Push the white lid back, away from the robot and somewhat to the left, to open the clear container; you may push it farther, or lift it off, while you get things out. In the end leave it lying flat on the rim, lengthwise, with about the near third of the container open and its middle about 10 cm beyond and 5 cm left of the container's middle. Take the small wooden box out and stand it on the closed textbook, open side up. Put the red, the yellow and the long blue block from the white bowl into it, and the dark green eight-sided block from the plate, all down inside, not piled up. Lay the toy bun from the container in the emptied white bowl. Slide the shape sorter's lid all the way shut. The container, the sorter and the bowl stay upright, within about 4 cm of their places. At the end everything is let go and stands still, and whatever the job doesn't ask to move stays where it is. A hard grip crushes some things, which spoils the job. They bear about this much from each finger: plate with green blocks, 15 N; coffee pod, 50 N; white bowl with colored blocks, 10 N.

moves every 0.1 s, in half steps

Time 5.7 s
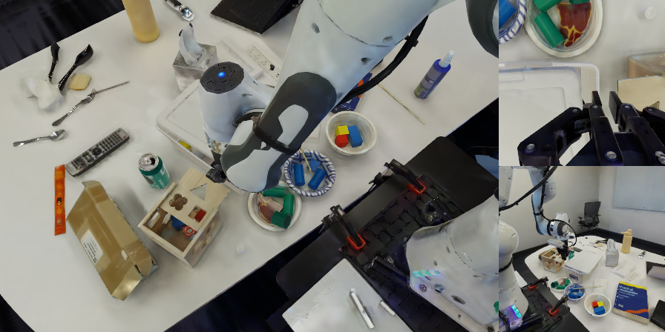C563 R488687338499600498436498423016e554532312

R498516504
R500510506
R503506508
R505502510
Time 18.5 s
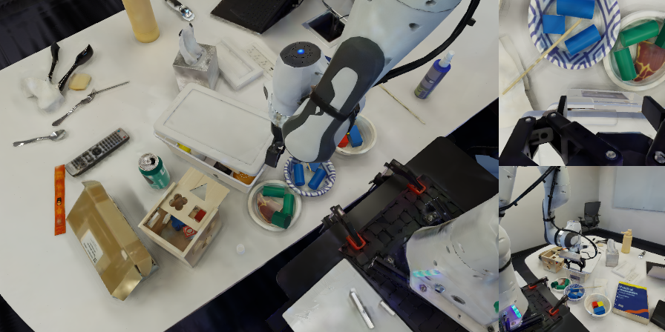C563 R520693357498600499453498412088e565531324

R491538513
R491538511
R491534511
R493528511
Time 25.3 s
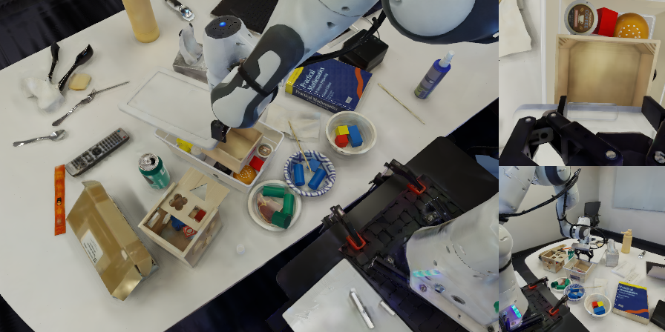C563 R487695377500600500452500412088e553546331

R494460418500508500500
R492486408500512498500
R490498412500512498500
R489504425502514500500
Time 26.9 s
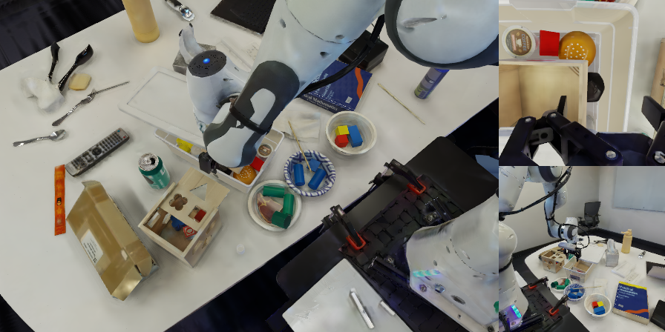C563 R482696354501600498448499415087e548543322

R496512504504506502500
R496510504504506504500
R496510504504506504500
R498510502504504502500
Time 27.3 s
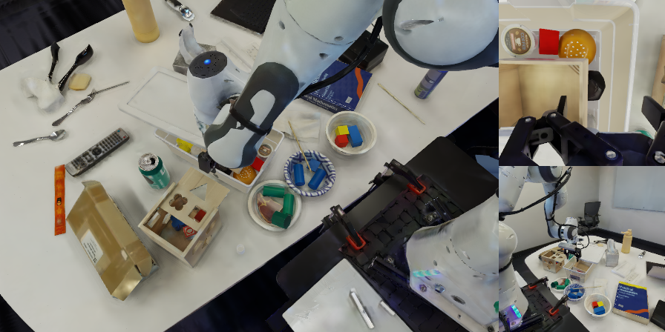C563 R482696355501600499447499415087e548543322

R500508502
R502504500
hold
hold
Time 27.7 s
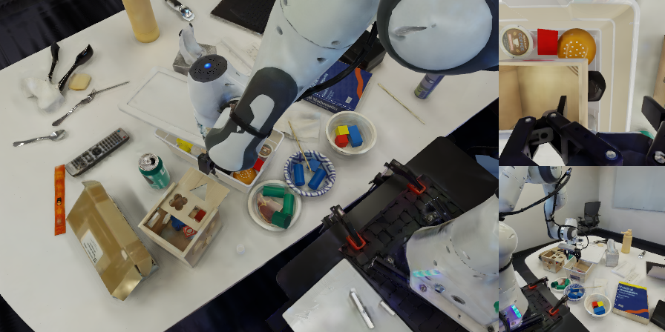C563 R481698355500600500446500416087e547544321

hold
hold
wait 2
R488498479
R475498460
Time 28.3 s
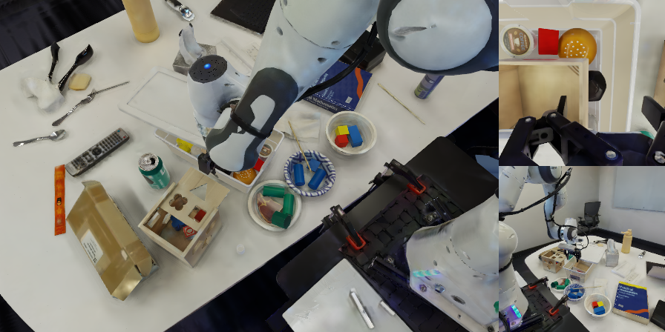C563 R481698354500600500446500416087e547544321

R466498444
R462498441
R466498448
R476498468
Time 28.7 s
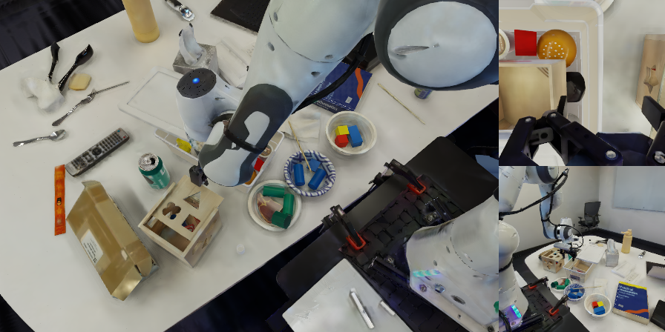C563 R477698346500600500446501416087e544544317

R480498475
R481498481
R481498481
R481498481
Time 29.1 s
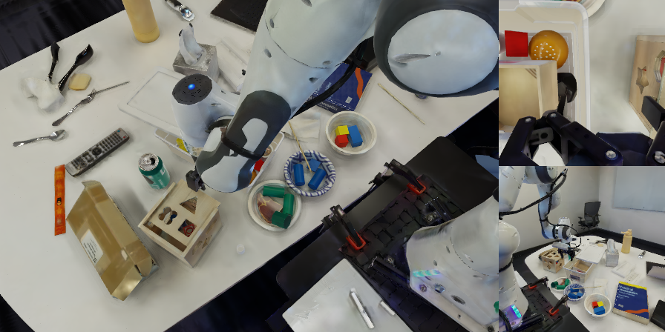C563 R475698343500600500446501416087e544544316

R479500481
R479500481
R479500481
R481500485
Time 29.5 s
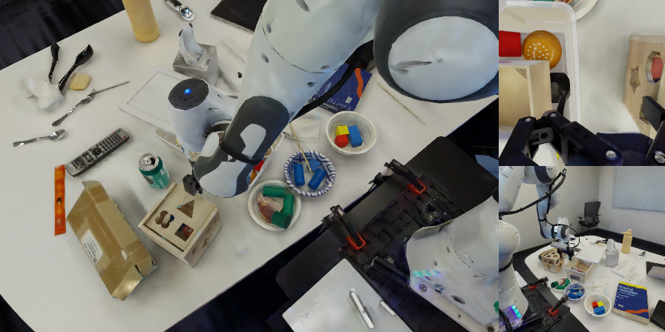C563 R474697341500600501446501416087e543544315

R485500491
R488500495
R490502497
R490502499
R490502499
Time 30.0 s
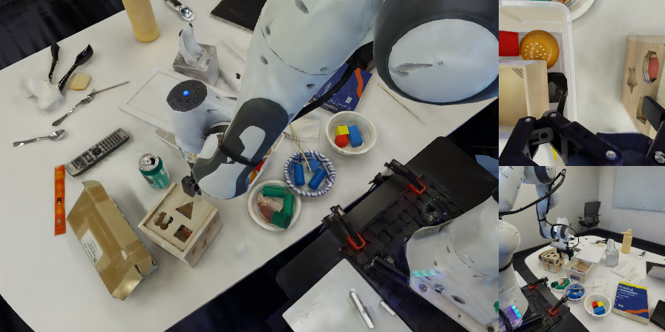C563 R473697340500600501446500416087e543544314

R490502499
R492502497
R496504496
R498504496
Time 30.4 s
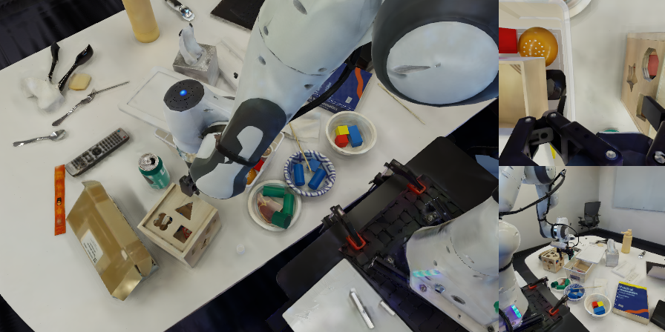C563 R472697340500600501446501416087e542544314

R500504496
hold
hold
hold
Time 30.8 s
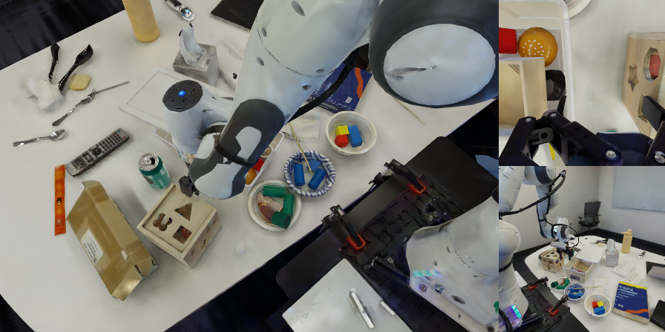C563 R472698340500600501446501416087e542545314

hold
hold
R515476519496500504460
R531454540495500508460
R548454563491498513460
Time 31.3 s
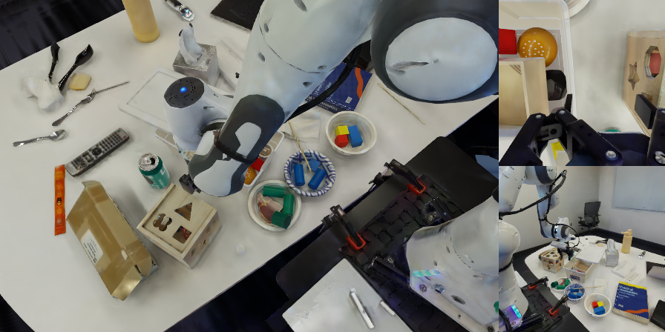C563 R472697342499600499445499417070e544544316

R566456578489496517460
R571466575489494519466
R556476552493494517475
R547482539497492514485
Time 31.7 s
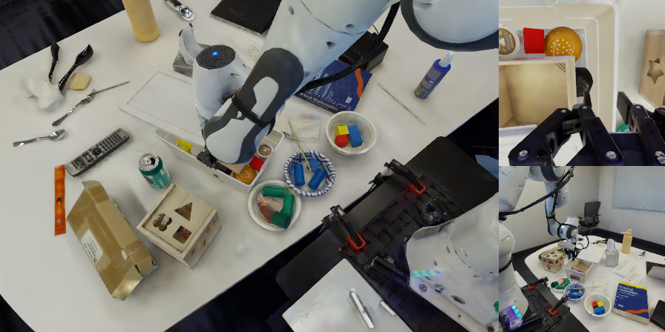C563 R480694353493600493444490417032e552542325

R536482528497492512494
R532482524499492512500
R530482526499494512500
R530482526501494512500
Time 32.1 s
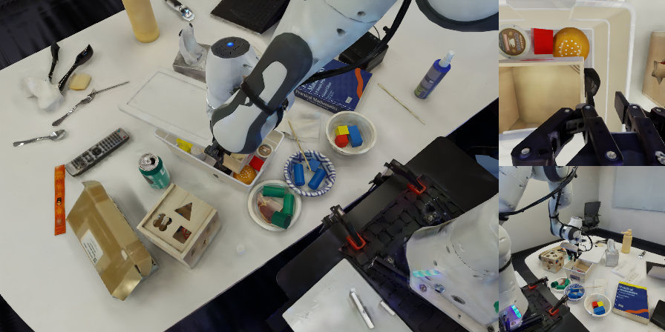C563 R483694356490599490446486417030e556542329

R528482524501494510500
R528484522501494510500
R525484520501494510500
R525484520501494510500
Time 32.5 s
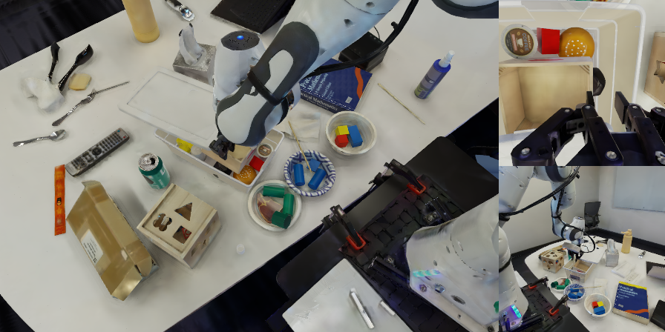C563 R485693358487599488447483417030e559542332

R523486518503496508500
R519488515503496508500
R517488509504496506500
R512488505504494506500
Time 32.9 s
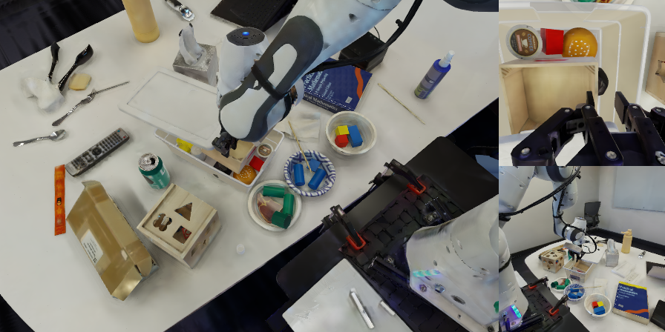C563 R486693359487598487447482417030e560542333

R512488505504494506500
R513488507504496506500
R515488507504496504500
R512488505
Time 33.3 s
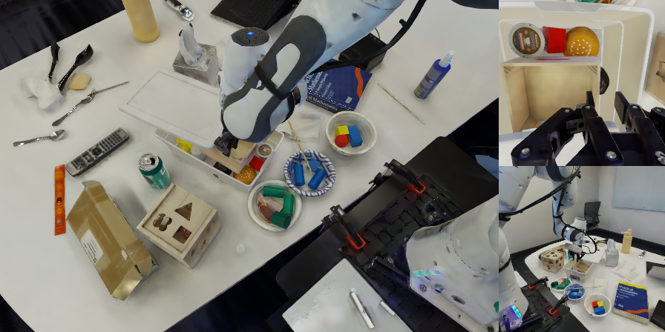C563 R487693360485598489448482416030e561541333

R508490501
R502494500
hold
hold
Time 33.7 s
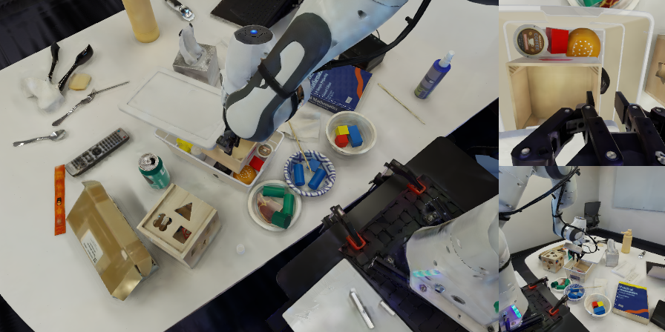C563 R488691360484598489449483416030e562540333

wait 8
R496522498
R492540497
R492538499
R488544501
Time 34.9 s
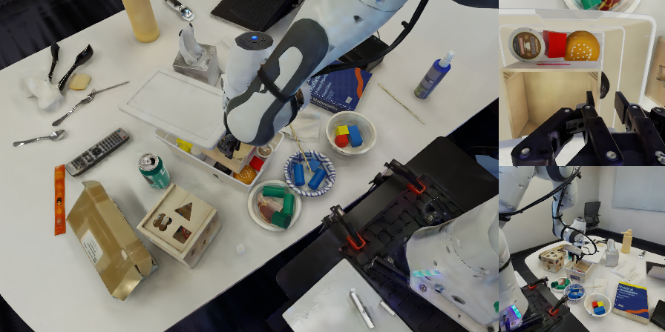C563 R488695359484598488449482416030e561542334

R486544505
R484542505
R486532507
R486530507
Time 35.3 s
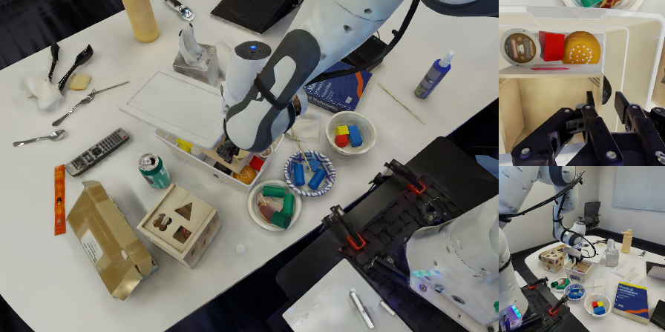C563 R487699358484598488449481416030e559545336

R487526509
R489526509504500500500
R489526509
R488526507
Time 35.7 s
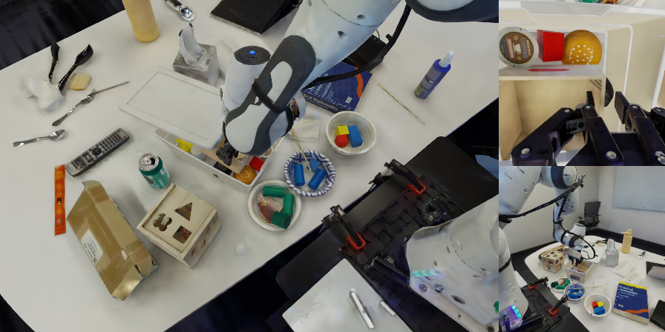C563 R487702358484598488449482416030e557548336

R488526507
R490520507
R491516509
R493510509
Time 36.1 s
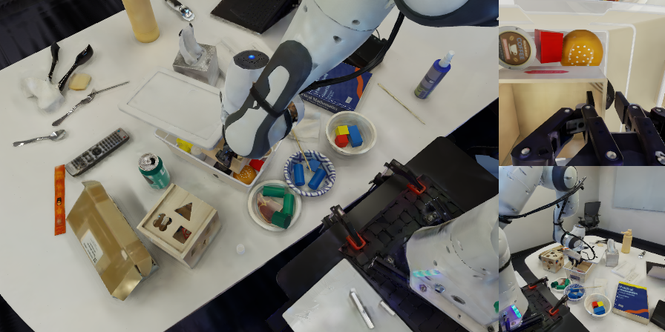C563 R486704358484598488449482416030e556549337

R493508509
R493506509
R493506509
R494506506
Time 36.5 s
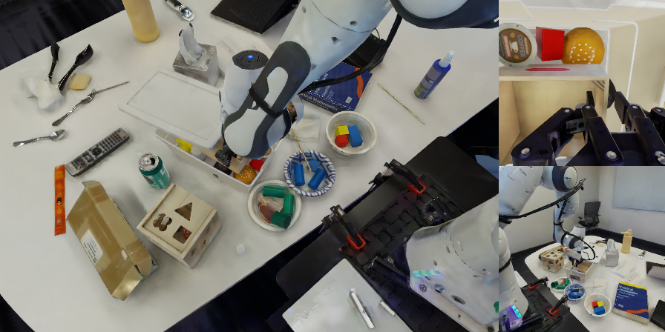C563 R486705358484598489449482416030e556550337

R496506504
R498504502
hold
hold
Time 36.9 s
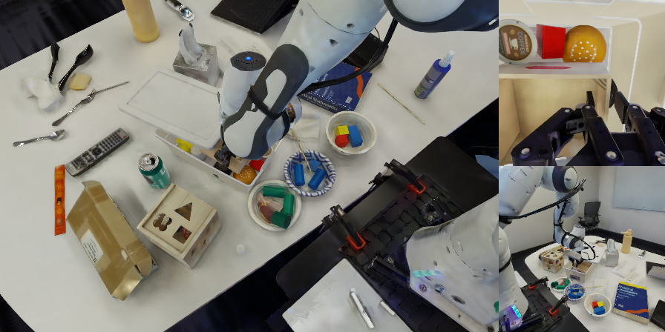C563 R485706359484598490449483416030e555550337

hold
hold
hold
R502498500500500502470
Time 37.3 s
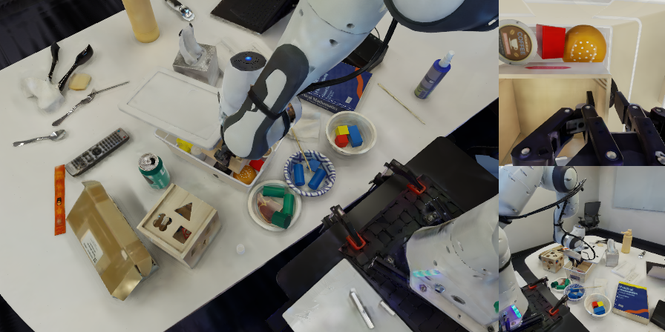C563 R485706359484598490449483416028e555550337

R502498500500500502470
R502498498500500500474
R504498498500500500483
R504498498500500500493
